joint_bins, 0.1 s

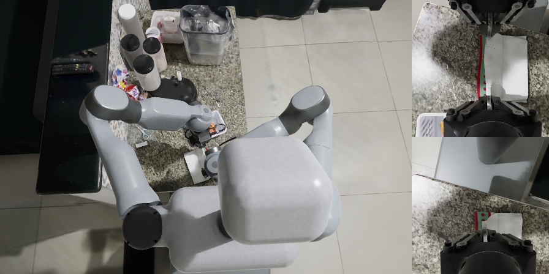R joints 17 74 -89 120 -32 -9 -71, 231 31 72, 13 4 -99, -31 95 0, 9. L joints 146 68 -77 -101 -4 1 49, 342 66 73, -13 -4 -99, -32 95 0, 9. Camera -24 58 1352, 31 -1 -95, -5 -100 -1

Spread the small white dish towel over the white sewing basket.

128 127 128 128 128 128 128 0 128 128 128 128 128 128 128 0
